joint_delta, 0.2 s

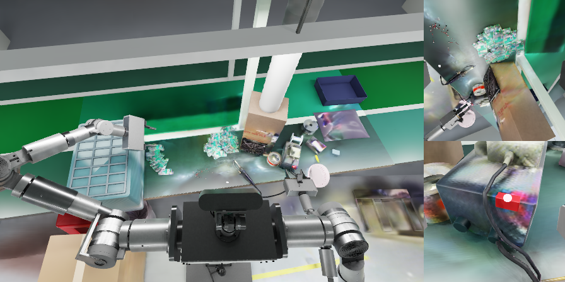R joints 60 -73 -76 -119 28 24 -6, 367 -430 85, 92 -2 -38, -3 -100 -2, 80. L joints -66 40 71 -121 -147 32 -103, 468 327 335, 28 -56 -78, 94 0 34, 80. Camera -100 49 1295, 49 -1 -87, -2 -100 0

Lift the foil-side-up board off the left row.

R501495498499497500499500 L509512499496499485497500
